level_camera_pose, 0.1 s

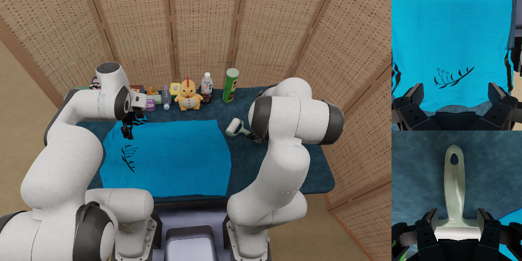R 299 1028 642, -41 87 26, -53 0 -85, 52. L -263 802 514, 0 100 -3, 1 -3 -100, 85. Camera 1094, 0 85 53, 100 0 0
R575757411459587526447500415052 L434700379500600497501497400085

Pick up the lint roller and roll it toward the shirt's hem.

R574762412460588525447500415053
